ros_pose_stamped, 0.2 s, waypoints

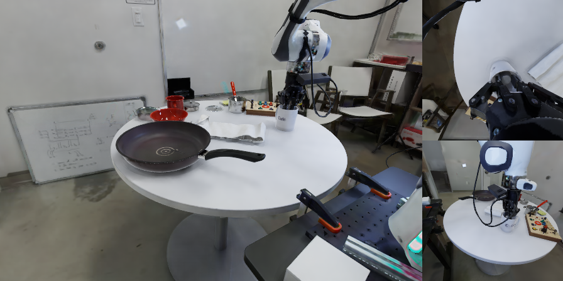R 586 -285 83, 4 0 -100, 14 99 0, 33. Camera -18 480 402, 75 -47 -45, -52 -85 2
pose: {position: {x: 0.5855, y: -0.2850, z: 0.0829}, orientation: {x: 0.072, y: 0.997, z: 0.000, w: 0.020}}
gripper: {position: 0.0333}

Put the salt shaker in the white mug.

pose: {position: {x: 0.5924, y: -0.2884, z: 0.0759}, orientation: {x: 0.071, y: 0.997, z: -0.002, w: 0.020}}
gripper: {position: 0.0000}
